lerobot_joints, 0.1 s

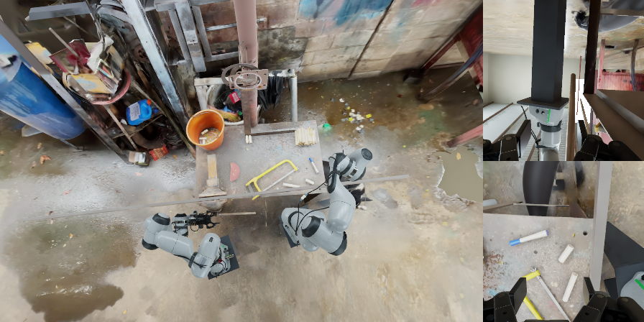R joints -27 -29 -32 -141 -4 109 52, 211 -615 291, 8 19 -98, -97 25 -3, 70. L joints 49 70 -13 -121 -28 108 -8, 217 223 -106, -30 -95 -7, 95 -30 -4, 58. Camera 4 -6 1889, 29 -5 -96, -34 -94 -6
{"right_j1.pos": -26.8, "right_j2.pos": -29.3, "right_j3.pos": -31.5, "right_j4.pos": -141.5, "right_j5.pos": -4.4, "right_j6.pos": 109.2, "right_j7.pos": 51.6, "right_grip.pos": 78, "left_j1.pos": 48.7, "left_j2.pos": 70.1, "left_j3.pos": -12.9, "left_j4.pos": -121.4, "left_j5.pos": -27.7, "left_j6.pos": 108.4, "left_j7.pos": -8.5, "left_grip.pos": 64}

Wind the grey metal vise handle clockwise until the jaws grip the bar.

{"right_j1.pos": -26.8, "right_j2.pos": -29.3, "right_j3.pos": -31.5, "right_j4.pos": -141.5, "right_j5.pos": -4.4, "right_j6.pos": 109.2, "right_j7.pos": 51.6, "right_grip.pos": 78, "left_j1.pos": 51.1, "left_j2.pos": 76.2, "left_j3.pos": -15.3, "left_j4.pos": -117.3, "left_j5.pos": -28.9, "left_j6.pos": 105.4, "left_j7.pos": -7.3, "left_grip.pos": 65}
